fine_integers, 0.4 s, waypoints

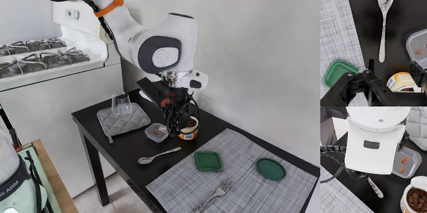R 461 -89 112, -1 1 -100, 24 97 1, 58. Camera 96 -431 508, 57 63 -53, 75 -66 1
46081,-8928,11228,-3796,-31108,-205,5819

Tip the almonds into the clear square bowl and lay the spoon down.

42079,-8438,14606,-3748,-31236,27,8840
